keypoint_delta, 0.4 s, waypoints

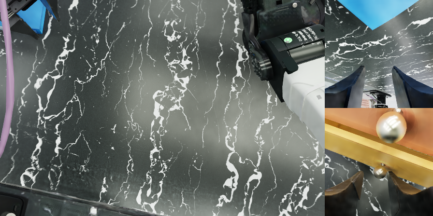R 250 640 253, 73 40 55, 61 -1 -79, 39. L -199 686 238, 8 99 -12, 72 3 70, 40. Camera 767, 0 99 13, 100 0 0

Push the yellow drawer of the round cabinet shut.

R519491500510492496503492501 L500500500503500503496500497
